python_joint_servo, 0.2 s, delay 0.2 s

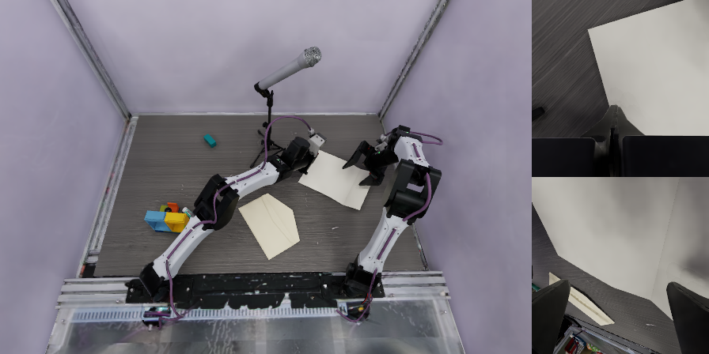R joints -23 121 95 -59 -29 12, 392 -370 63, 25 43 -87, -48 -72 -50, 91. L joints -49 151 127 -7 -1 0, 459 -209 46, 57 -64 -52, -74 -67 0, 0. Camera -145 -3 951, 51 -3 -86, -2 -100 2
right.servo_j([-0.400, 2.119, 1.656, -1.032, -0.513, 0.205])
right.gripper.move(0.091)
left.servo_j([-0.849, 2.631, 2.220, -0.128, -0.010, 0.003])
left.gripper.move(0.000)

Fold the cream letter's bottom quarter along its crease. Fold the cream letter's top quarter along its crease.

right.servo_j([-0.400, 2.134, 1.634, -0.995, -0.510, 0.183])
left.servo_j([-0.853, 2.650, 2.234, -0.121, -0.015, 0.000])
